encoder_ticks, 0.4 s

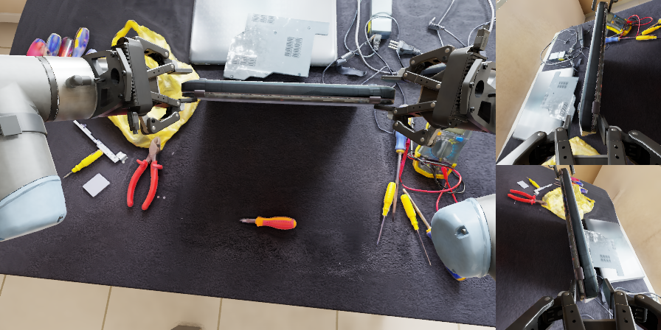R joints -71 -98 -126 -5 116 -62, 548 -130 203, 41 61 -68, 90 -14 42, 43. L joints -66 -88 -129 -37 45 103, 538 188 205, 46 -57 -68, -88 -21 -42, 44. Camera 257 38 702, 30 7 -95, 10 -99 -4
1241,931,615,1992,3371,1342,43,1292,1045,578,1628,2558,3221,44

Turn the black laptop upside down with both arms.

1237,918,624,1989,3373,1339,48,1289,1030,583,1635,2559,3217,48
